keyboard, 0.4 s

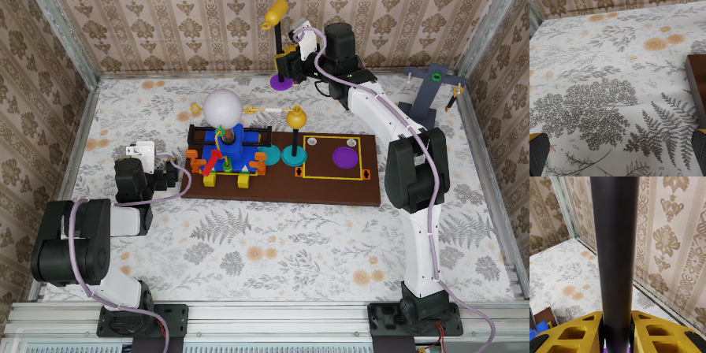R 18 709 742, -76 28 59, 63 8 77, 15. L -324 883 556, -8 43 90, 99 10 5, 93. Camera 959, -2 87 50, 100 3 0

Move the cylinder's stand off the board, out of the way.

R> a15 f83 w32 i1 q11 j1 x15
